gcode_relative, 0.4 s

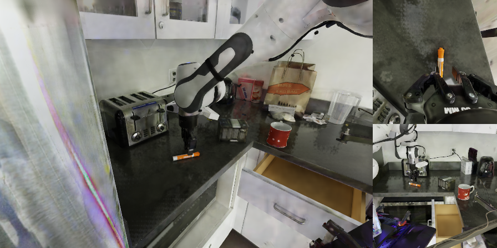R 652 109 47, -3 -2 -100, -100 9 3, 41. Camera 82 364 478, 82 -35 -45, -39 -92 1

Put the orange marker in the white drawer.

G91 G1 X-0.4 Y-1.0 Z-10.4 A-0.2 B0.2 C-0.1 S40.7
